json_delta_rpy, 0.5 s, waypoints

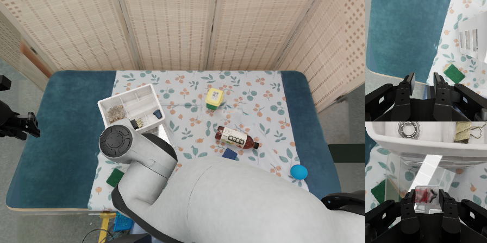R 367 137 178, 21 9 -97, 38 -92 0, 38. L 390 415 356, 0 0 -100, 17 -99 0, 32. Camera 151 -25 872, 43 -1 -90, -6 -100 -1

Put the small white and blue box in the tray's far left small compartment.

{"right": {"position": {"x": 26.0, "y": -2.0, "z": 101.4}, "rotation": {"roll": -0.1, "pitch": 0.4, "yaw": -0.7}, "grip": 0.00}}
